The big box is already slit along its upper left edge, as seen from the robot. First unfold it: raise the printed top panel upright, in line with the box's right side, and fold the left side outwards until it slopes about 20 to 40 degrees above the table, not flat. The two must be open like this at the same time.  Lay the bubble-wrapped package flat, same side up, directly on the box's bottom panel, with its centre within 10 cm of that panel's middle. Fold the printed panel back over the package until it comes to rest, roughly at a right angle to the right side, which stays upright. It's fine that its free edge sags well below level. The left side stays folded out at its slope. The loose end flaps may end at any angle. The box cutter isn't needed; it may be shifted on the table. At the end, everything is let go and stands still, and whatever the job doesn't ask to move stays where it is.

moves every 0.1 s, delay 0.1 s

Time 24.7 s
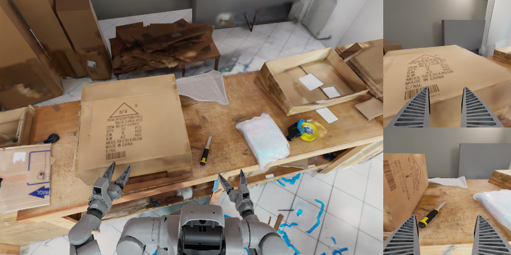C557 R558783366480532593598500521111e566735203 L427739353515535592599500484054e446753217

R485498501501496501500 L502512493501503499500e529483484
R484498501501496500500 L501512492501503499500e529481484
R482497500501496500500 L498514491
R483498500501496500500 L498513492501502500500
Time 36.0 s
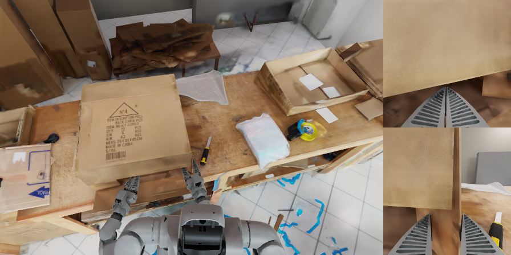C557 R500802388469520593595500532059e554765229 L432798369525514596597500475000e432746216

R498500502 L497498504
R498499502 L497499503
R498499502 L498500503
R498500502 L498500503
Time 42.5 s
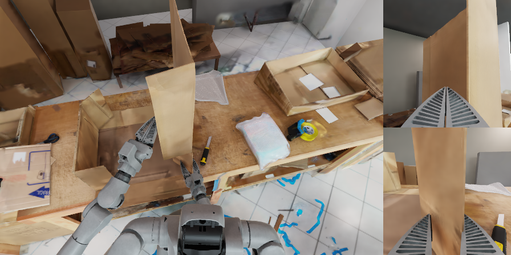C557 R499802391468520593595500533059e552766231 L471680382539484590592500460000e399710228

L503497500e498505504
L504497500e497505505
L504498500501501500500
L504499500
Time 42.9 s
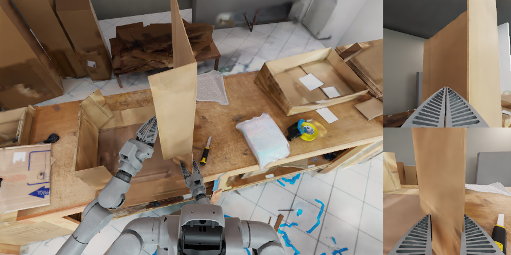C557 R499802391468520593595500533059e552766231 L472679382540483590592500460000e398711230

L503498500
L502498500
L501498500
L500498500
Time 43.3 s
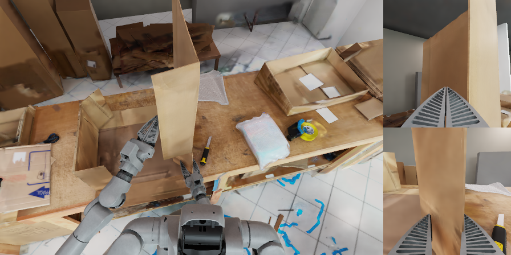C557 R499802391468520593595500533059e552766231 L473679382540483590591500459000e397711230

L500498500
L500498500
hold
hold
hold
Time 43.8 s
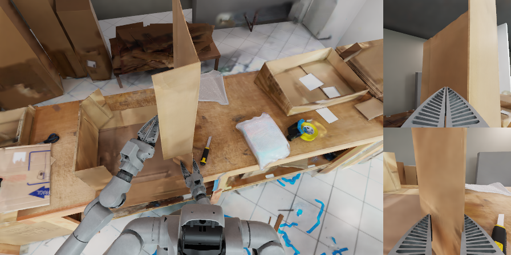C557 R499802391468520593595500533059e552766231 L473678382540483590591500459000e397711230

hold
L496501501e501501499
L486504504500498500500e503503496
L472508508500495499500e506506492
L459515511500493499500e509509489
L448524512499491500500e513512485
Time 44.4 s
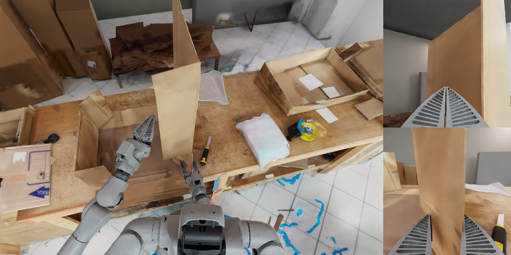C557 R499802391468520593595500533059e552766231 L463682385535482592593500464000e400714228

L438535511498490500500e517514482
L434547508496489501500e521515480
L432558503495488501500e524516479
L436570497493489502500e527517479
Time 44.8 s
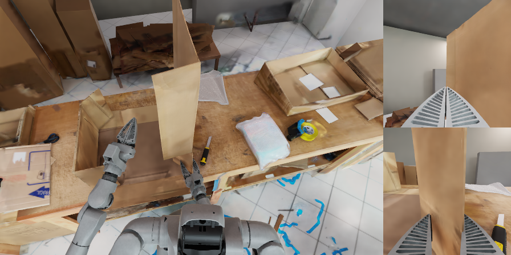C557 R499802391468520593595500533059e552766231 L439700389522487597598501478000e407720221

L442579490491490502500e530516479
L452587485489491501500e532515480
L464590480488493500500e532515482
L476589476488494500500e533513484
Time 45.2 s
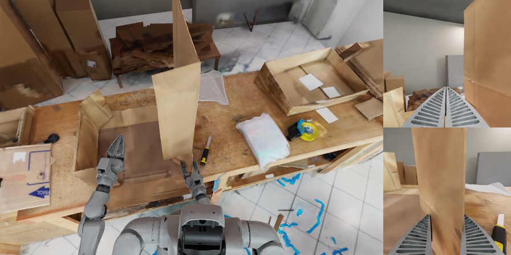C557 R499802391468520593595500533059e552766231 L420735385511502599599502489000e418727214

L486583474488496499500e532511486
L495573474489497499500e529509489
L501563477490498499500e524507492
L504546482493499498500e518505494
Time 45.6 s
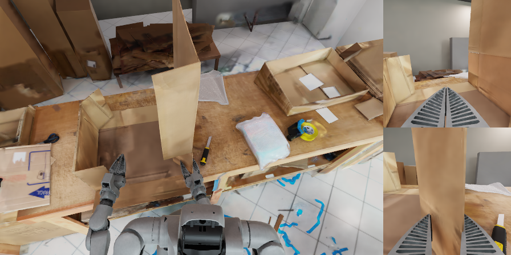C557 R499802391468520593595500533059e552766231 L418766375507517598600501493000e428731209

L503527489496500499500e511503497
L501511495e505501499
L500503498
hold
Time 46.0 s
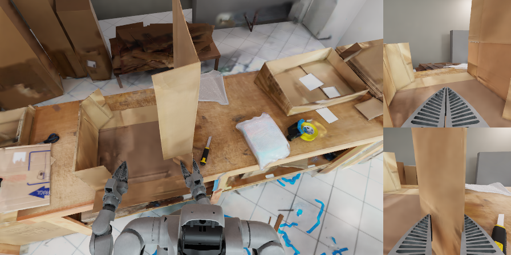C557 R499802391468520593595500533059e553766231 L419773373507520598600500493000e432732208

hold
hold
R502500495500499500526 L497500499
R504499489500499500526 L494499498500499499500
R506499485500500500514 L492498498
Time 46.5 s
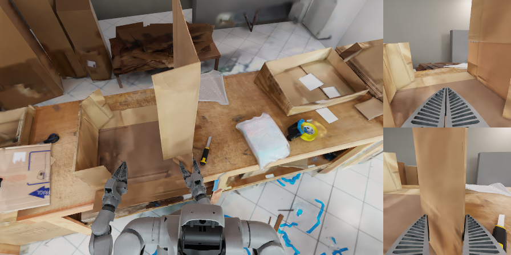C557 R500802389467520592594500533083e553766230 L418773372507520598600500493000e432732208

R506499484 L491499499
R506500485 L492500499500499500500
R506500486 L493499499
R507499486499500500511 L492498499500498500500
